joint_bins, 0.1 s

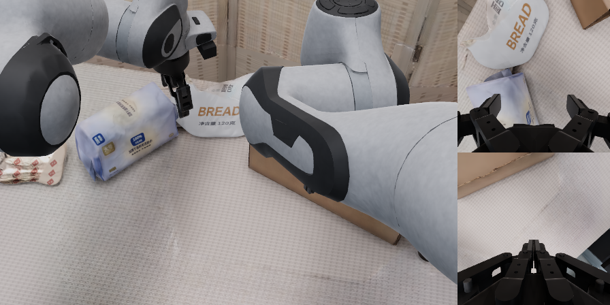R joints 15 -21 2 -143 1 122 19, 399 -123 282, -1 0 -100, -73 -68 0, 1. L joints -4 24 -4 -107 4 137 0, 652 168 168, 10 0 -100, -82 -57 -8, 85. Camera -149 -91 991, 63 12 -77, 18 -98 0

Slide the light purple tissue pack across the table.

132 137 129 134 128 131 115 1 132 128 132 128 125 125 125 255
